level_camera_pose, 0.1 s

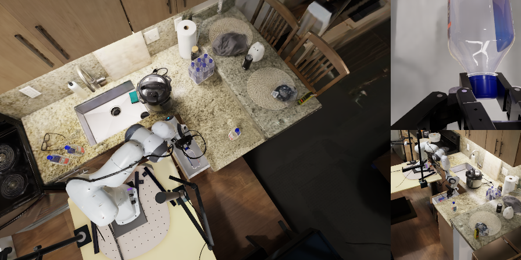R -65 1504 310, 33 83 -45, -87 8 -48, 29. Camera 1458, 0 96 30, 100 0 0
R484876327533583455413508452029

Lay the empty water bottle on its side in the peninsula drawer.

R484882329535581454414508449000
